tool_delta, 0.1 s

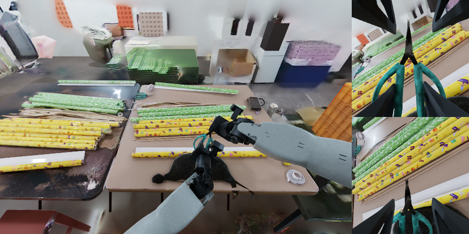R 180 488 499, -12 66 74, 86 44 -26, 53. L 128 551 460, 22 12 97, 86 44 -25, 39. Base. Camera 694, 0 65 76, 100 1 0

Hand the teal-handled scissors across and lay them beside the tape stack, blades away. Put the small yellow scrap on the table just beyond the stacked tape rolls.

R502499502500500500499 L500500500500500500494 B500500500
